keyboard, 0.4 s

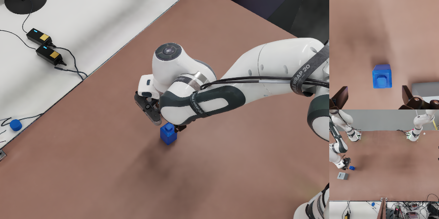R 12 1084 609, 0 100 -2, -61 1 79, 86. Camera 1227, 0 86 52, 100 0 0

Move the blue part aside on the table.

> f9
